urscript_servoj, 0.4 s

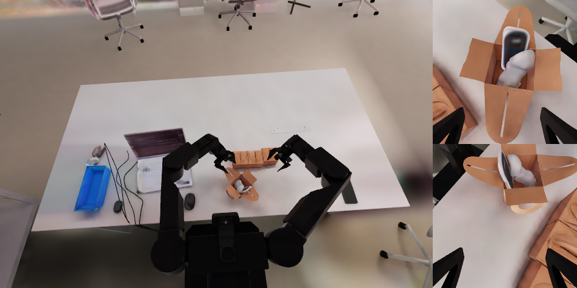R joints -90 48 113 -71 22 66 -68, 418 -316 206, -35 55 -76, 84 54 0, 83. L joints 79 -4 -99 50 16 -75 31, 429 -67 179, -50 -53 -68, -73 68 1, 74. Camera 11 21 1311, 45 -1 -89, -6 -100 -2
servoj([-1.5738, 0.8463, 1.9718, -1.2447, 0.3774, 1.1451, -1.1827]) # right
rq_move(44) # right
servoj([1.3837, -0.0669, -1.7331, 0.8675, 0.2713, -1.3134, 0.5324]) # left
rq_move(65) # left

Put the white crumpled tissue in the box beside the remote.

rq_move(42) # right
servoj([1.3878, -0.0775, -1.7239, 0.8809, 0.2823, -1.3122, 0.5304]) # left
rq_move(61) # left
